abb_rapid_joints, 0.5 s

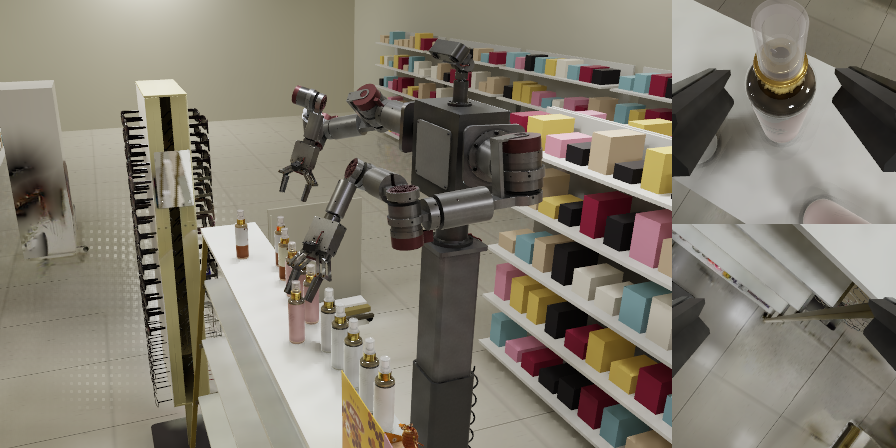R joints 136 -27 -86 -122 84 130 13, 323 -468 134, 32 1 -95, 60 -78 20, 82. L joints 5 78 1 -89 -53 104 -120, 524 263 125, 54 31 -79, 50 -87 0, 55. Camera 942 1675 848, -32 -88 -34, -94 34 0
T_ROB_R: MoveAbsJ [136.4,-27.1,-86.4,-121.9,83.5,130.2,12.6], vmax, fine, tool0;
T_ROB_R: g_MoveTo 82.3;
T_ROB_L: MoveAbsJ [4.8,77.9,0.9,-88.7,-52.7,104.0,-120.4], vmax, fine, tool0;
T_ROB_L: g_MoveTo 55.3;

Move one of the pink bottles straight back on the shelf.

T_ROB_L: MoveAbsJ [6.6,77.5,2.5,-86.9,-51.1,101.4,-119.9], vmax, fine, tool0;
T_ROB_L: g_MoveTo 54.9;
